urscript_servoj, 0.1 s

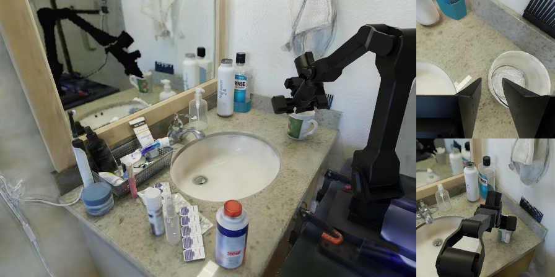R joints -46 100 60 -12 4 -1, 294 -325 111, 38 -49 -79, -74 -67 6, 30. Camera 63 551 496, 50 -71 -51, -82 -57 0
servoj([-0.8077, 1.7448, 1.0432, -0.2094, 0.0688, -0.0174])
rq_move(165)

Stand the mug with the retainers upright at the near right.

servoj([-0.8053, 1.7058, 1.0455, -0.2484, 0.0701, -0.0087])
rq_move(166)
